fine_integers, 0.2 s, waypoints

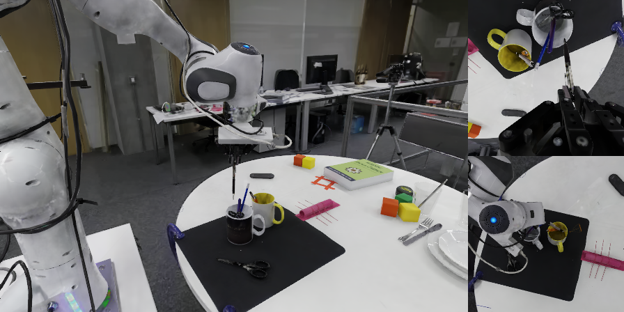R 476 80 267, 8 35 -94, -92 39 7, 11. Camera 125 -579 576, 44 82 -37, 88 -48 -3
47618,8019,26744,-15609,23964,3652,1079

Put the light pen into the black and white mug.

47134,7668,23277,-15526,23916,3377,10
